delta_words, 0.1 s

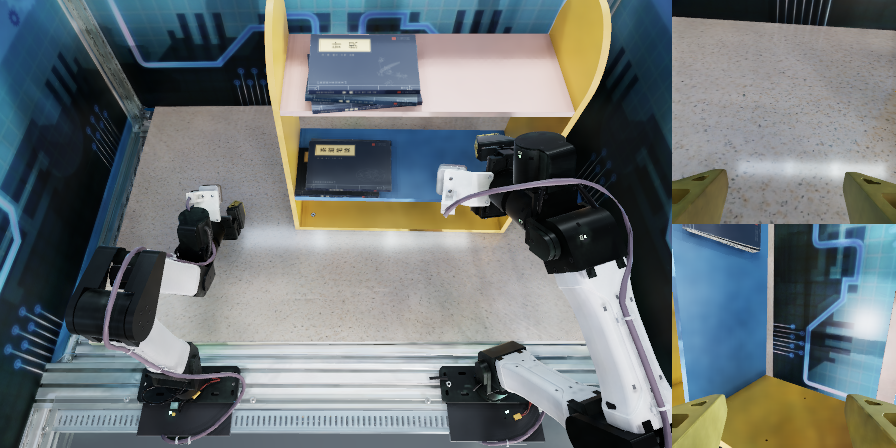R 231 582 448, -16 52 84, -4 -85 52, 59. L -276 864 552, 4 37 93, 100 -6 -1, 59. Camera 945, -1 86 50, 100 1 0

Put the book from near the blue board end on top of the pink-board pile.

R right 10 up 2 near 3 tipaway 2 open 1 L right 0 tipaway 0 open 1
